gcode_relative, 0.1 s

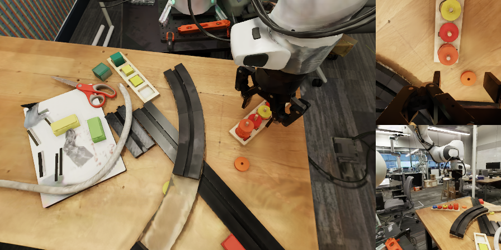R 580 101 135, 2 2 -100, 76 65 2, 56. Camera 805 -63 535, -45 3 -89, 5 100 0

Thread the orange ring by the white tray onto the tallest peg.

G91 G1 X0.0 Y0.0 Z0.0 A0.0 B0.0 C0.0 S56.0
